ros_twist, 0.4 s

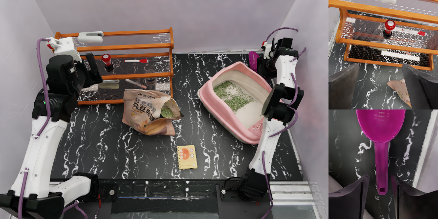R 548 -479 46, 47 5 -88, 10 -100 -1, 41. L 336 286 345, 93 10 -36, 16 -98 12, 76. Camera -166 10 934, 51 1 -86, 0 -100 -1

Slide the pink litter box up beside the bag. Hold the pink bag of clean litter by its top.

right_twist: {linear: {x: -0.049, y: 0.011, z: 0.123}, angular: {x: -0.26, y: 0.04, z: 0.21}}
right_gripper: {position: 0.041}
left_twist: {linear: {x: -0.001, y: -0.035, z: -0.004}, angular: {x: 0.00, y: -0.07, z: -0.34}}
left_gripper: {position: 0.070}
